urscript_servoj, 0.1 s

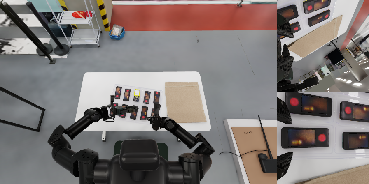R joints -21 -37 46 -118 -109 33 -87, 365 -119 42, 34 -4 -94, -9 -100 0, 63. L joints -36 59 -59 -103 98 26 -23, 414 30 168, 24 -94 -25, -50 -34 80, 44. Camera 66 -10 1243, 42 3 -91, 3 -100 -2
servoj([-0.3655, -0.6498, 0.7981, -2.0508, -1.8957, 0.5765, -1.5135]) # right
rq_move(84) # right
servoj([-0.6325, 1.0249, -1.0256, -1.8041, 1.7140, 0.4503, -0.3971]) # left
rq_move(137) # left

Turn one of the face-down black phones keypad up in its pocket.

servoj([-0.3660, -0.6519, 0.8039, -2.0539, -1.8905, 0.5729, -1.5122]) # right
rq_move(82) # right
servoj([-0.6368, 1.0247, -1.0283, -1.8036, 1.7052, 0.4510, -0.3981]) # left
rq_move(141) # left
